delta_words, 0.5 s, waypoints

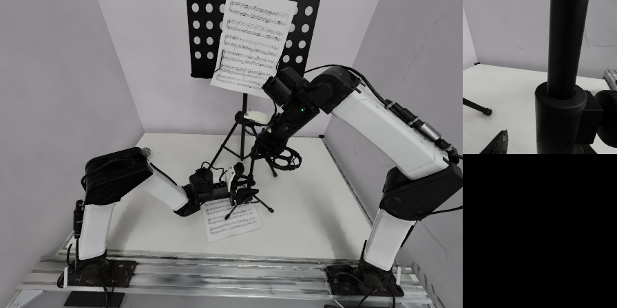R 80 338 402, -46 86 20, -41 -1 -91, 35. L 82 516 425, 97 3 24, 24 -3 -97, 56. Camera 665, 1 65 76, 100 -1 0

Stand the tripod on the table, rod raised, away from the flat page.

R right 11 down 2 away 8 tipaway 1 cw 3 tipright 2 close 35 L left 11 up 12 near 2 tipaway 2 tipright 1 open 1
